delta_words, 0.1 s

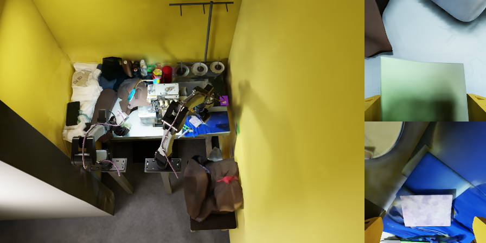R 94 1365 738, 0 100 0, 68 0 -74, 79. L -366 1396 686, 45 78 43, 70 -1 -71, 69. Camera 1421, -1 89 45, 100 1 0

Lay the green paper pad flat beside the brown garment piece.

R left 6 down 28 near 3 tipnear 1 close 1 L down 19 near 1 tipaway 0 close 11
